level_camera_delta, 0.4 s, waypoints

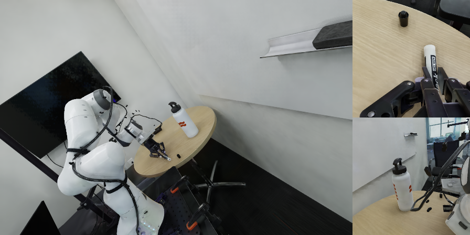R -463 572 919, 45 71 -55, -77 0 -63, 17. Camera 593, -24 36 90, 84 55 0

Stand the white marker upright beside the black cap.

R501476500501500502483
